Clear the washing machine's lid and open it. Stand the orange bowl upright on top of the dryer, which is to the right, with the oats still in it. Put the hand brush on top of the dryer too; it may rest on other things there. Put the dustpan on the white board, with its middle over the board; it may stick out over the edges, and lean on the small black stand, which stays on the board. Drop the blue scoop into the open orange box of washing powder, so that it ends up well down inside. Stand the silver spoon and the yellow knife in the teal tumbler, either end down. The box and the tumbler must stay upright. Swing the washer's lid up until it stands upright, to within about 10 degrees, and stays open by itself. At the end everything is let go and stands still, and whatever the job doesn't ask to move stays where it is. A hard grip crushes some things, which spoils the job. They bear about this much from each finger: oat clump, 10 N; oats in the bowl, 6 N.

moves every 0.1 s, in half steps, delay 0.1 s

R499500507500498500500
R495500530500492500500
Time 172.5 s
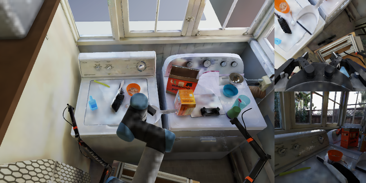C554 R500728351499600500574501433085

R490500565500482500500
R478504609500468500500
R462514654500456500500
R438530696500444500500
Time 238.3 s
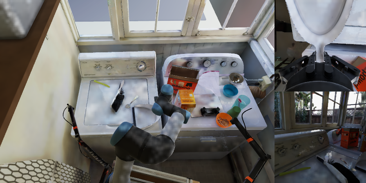C554 R551793413509600501492500600024

R500500500500500500476
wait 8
R501476497500518500490
R505452496500534500490
R525416477500548500490
R544390460500558500490
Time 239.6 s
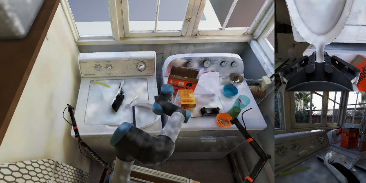C554 R552790413509600500500500600024

R564372441500562500490
R579362429500566500490
R588358420500566500490
R569390437500552500490
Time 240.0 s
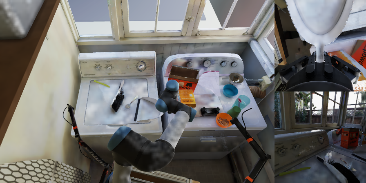C554 R558777407508600498523500597024

R570390434500552500490
R573388431500552500490
R580376426500558500490
R588366419500562500490
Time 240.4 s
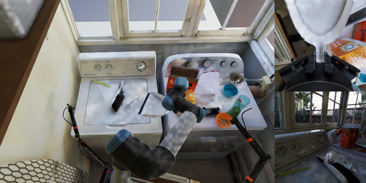C554 R568761398508600496547500588024

R569396437500550500490
R570392434500550500490
R571390432500552500490
R580378426500558500490
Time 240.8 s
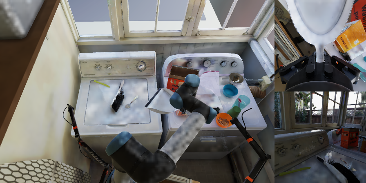C554 R577747390506600494565500576024

R586368419499562498490
R569396437499550498490
R570392434499550498490
R550424453500536500490
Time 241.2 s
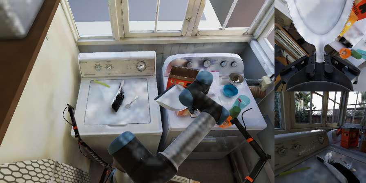C554 R585734382505600493579500561024

R536446466500526500490
R521470478500516500490
R513486488500508500490
R507496495
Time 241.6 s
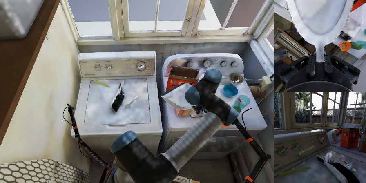C554 R590726378505600492586500551024

R506498498
hold
hold
hold
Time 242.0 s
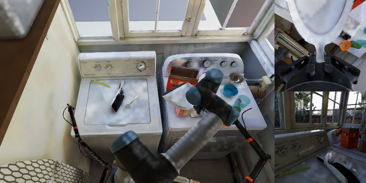C554 R590726377505600492587500550024

R500504500
R498504501
R498504501
R498504501
R498504501
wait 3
R529508508500508500490
R601530519500528500490
R695566528500554500490
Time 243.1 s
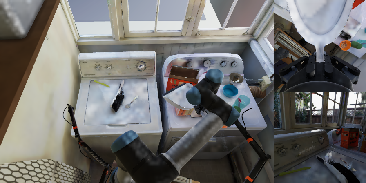C554 R592727377504600492588500548024

R778602524502578499490
R742590515502568499490
R752606502502570499490
R709594492502558499490
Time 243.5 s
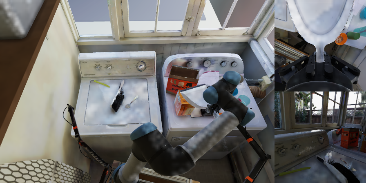C554 R620738381502600491598500522024

R651570490500542500490
R598546492500528500490
R556524494500516500490
R529508497502508499490
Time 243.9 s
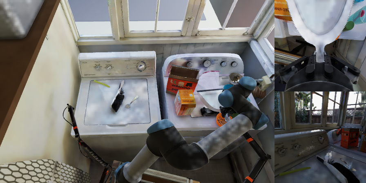C554 R638747380500600491600500506024

R514500497
R507498497
R506496498
R504496498
